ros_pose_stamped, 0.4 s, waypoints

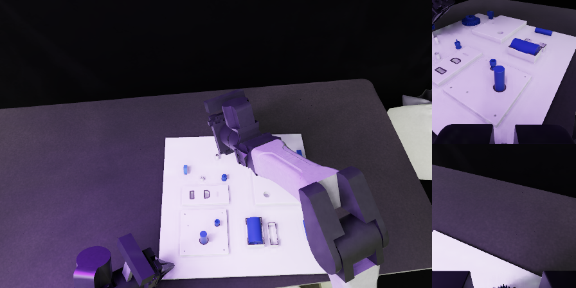R 547 -65 50, 76 26 -60, 32 -95 0, 18. L 244 89 17, 45 -80 -39, -87 -49 0, 0. Camera 14 7 814, 57 -6 -82, -11 -99 0
right_pose: {position: {x: 0.5472, y: -0.0652, z: 0.0502}, orientation: {x: -0.882, y: -0.145, z: -0.442, w: 0.074}}
right_gripper: {position: 0.0175}
left_pose: {position: {x: 0.2436, y: 0.0887, z: 0.0165}, orientation: {x: 0.718, y: -0.421, z: 0.478, w: 0.280}}
left_gripper: {position: 0.0000}

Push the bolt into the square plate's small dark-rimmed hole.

right_pose: {position: {x: 0.5492, y: -0.0654, z: 0.0442}, orientation: {x: -0.886, y: -0.146, z: -0.435, w: 0.073}}
right_gripper: {position: 0.0036}
left_pose: {position: {x: 0.2398, y: 0.0912, z: 0.0125}, orientation: {x: 0.726, y: -0.422, z: 0.469, w: 0.272}}
